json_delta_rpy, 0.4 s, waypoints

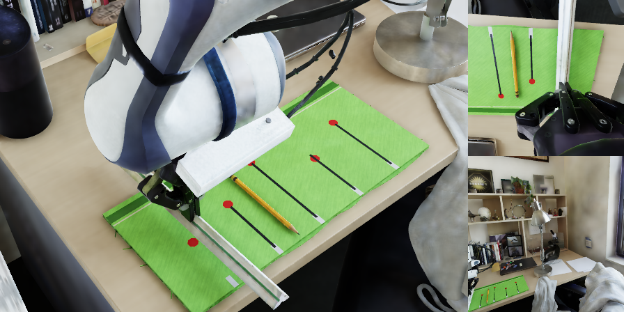R 372 333 51, -1 0 -100, -79 61 1, 5. Camera -151 173 701, 69 13 -71, 18 -98 -1

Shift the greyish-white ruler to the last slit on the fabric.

{"arm": {"position": {"x": -17.4, "y": 5.3, "z": -8.5}, "rotation": {"roll": -0.2, "pitch": -0.9, "yaw": -1.3}, "grip": 0.00}}
